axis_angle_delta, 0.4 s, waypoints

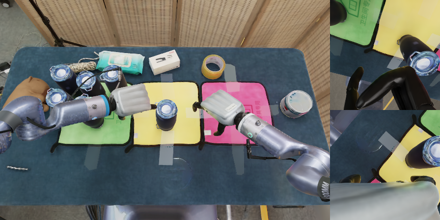R 437 -144 222, -21 29 -93, 77 64 2, 88, tips -11 80 134, -19 152 142, -27 81 91, -40 84 74, -56 80 64. L 465 77 217, -17 -7 -98, 38 -93 0, 86, tips 21 76 136, 32 148 144, 34 79 85, 49 83 74, 61 81 59. Camera 229 -18 865, 35 1 -94, 3 -100 0

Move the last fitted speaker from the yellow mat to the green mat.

right position: -1.7 -5.1 0.4; rotation: -0.45 -0.31 0.84 7.7; gripper: 9.9; thumb: 0.0 -0.1 0.1; index: 0.0 0.2 0.0
left position: 1.4 -5.2 -0.4; rotation: 0.27 -0.83 -0.50 1.4; gripper: 9.3; thumb: 0.0 0.0 0.0; index: 0.0 0.0 0.0
